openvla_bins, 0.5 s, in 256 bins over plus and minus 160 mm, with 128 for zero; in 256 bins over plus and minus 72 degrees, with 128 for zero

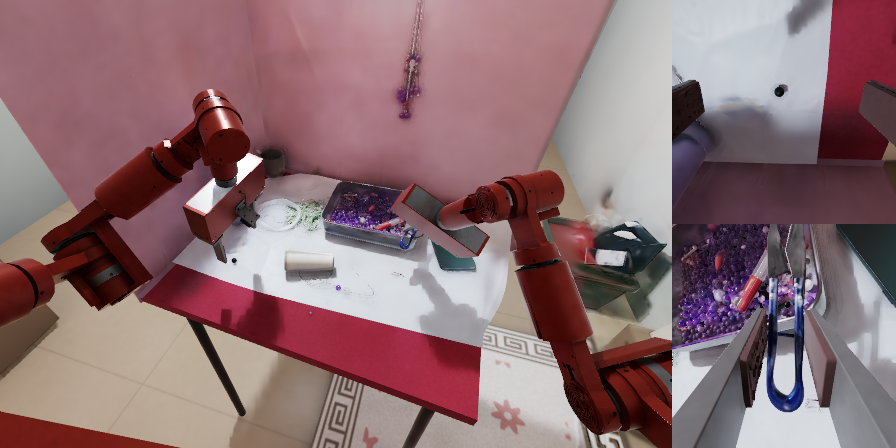R 172 16 718, -11 14 98, 82 58 1, 22. L -208 32 672, -13 63 76, -41 67 -62, 94. Base. Head 8 41. Camera 575, 0 -75 -66

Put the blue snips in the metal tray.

120 92 190 139 125 154 0 128 128 128 128 128 128 255 128 128 128 128 128
